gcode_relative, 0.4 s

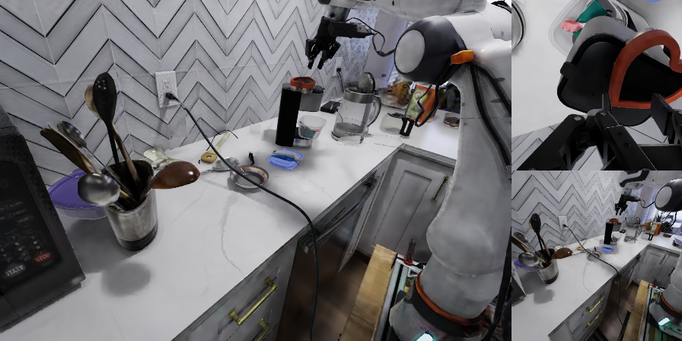R 572 -458 345, 26 -16 -95, 53 85 0, 43. Camera 167 512 476, 47 -72 -52, -81 -58 7

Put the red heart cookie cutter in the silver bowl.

G91 G1 X-0.3 Y-4.1 Z-14.3 A0.1 B0.2 C-2.3 S42.8
